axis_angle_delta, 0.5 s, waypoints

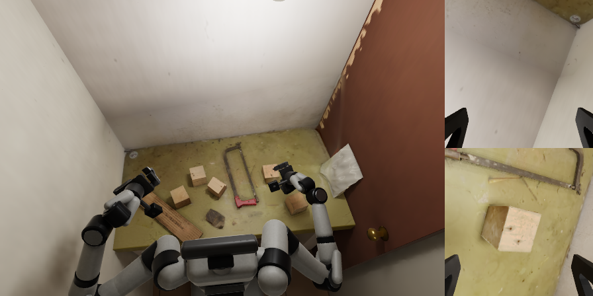R 388 -299 202, 48 32 -82, 78 27 57, 89. L 278 244 533, 79 0 -61, -31 86 -40, 89. Camera -138 -10 1304, 55 -3 -84, -10 -99 -3

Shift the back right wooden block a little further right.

right position: 7.8 -2.6 -2.6; rotation: 0.17 0.90 -0.41 30.8
